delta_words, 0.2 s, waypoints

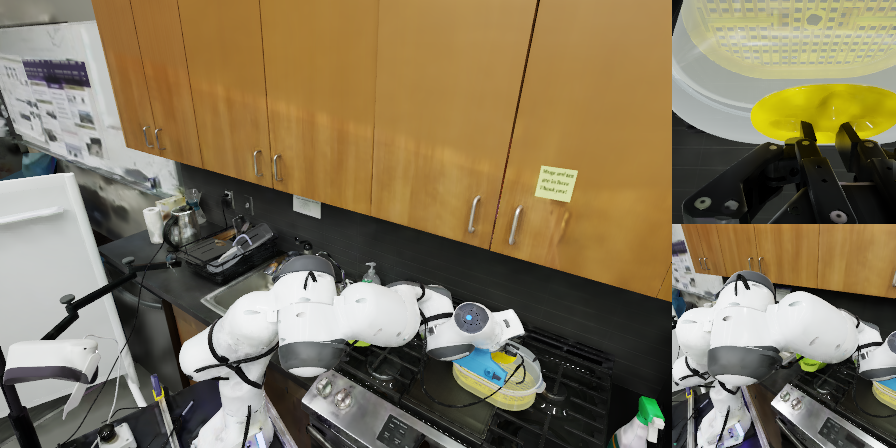R 466 776 833, 50 70 50, -73 3 69, 23. Camera 1145, 0 42 91, 100 0 0

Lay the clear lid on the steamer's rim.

R right 3 down 4 near 3 tipright 1 close 23
